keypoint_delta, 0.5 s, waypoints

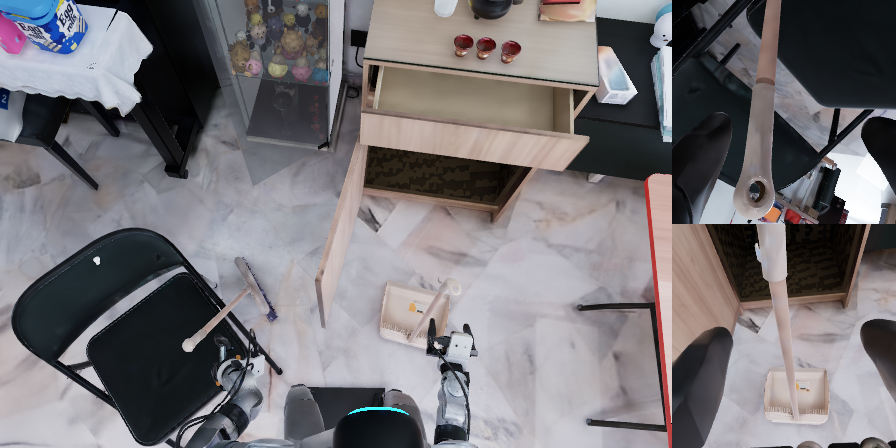R 264 1163 196, 13 45 88, 99 3 -16, 69. L -296 1181 134, -55 73 42, -5 47 -88, 69. Camera 1869, -1 93 37, 100 1 0

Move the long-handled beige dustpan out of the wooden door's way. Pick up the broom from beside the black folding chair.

R500489506499488504499487507 L495493504488492506502494506
